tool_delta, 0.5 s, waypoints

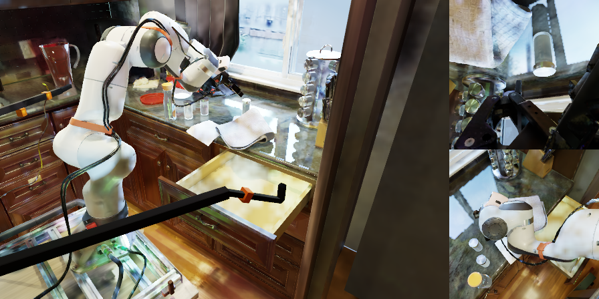R 65 498 1388, 64 71 31, -44 -1 90, 69. Camera 639, 0 51 86, 100 0 0

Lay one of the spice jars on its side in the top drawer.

R498511514504498502499
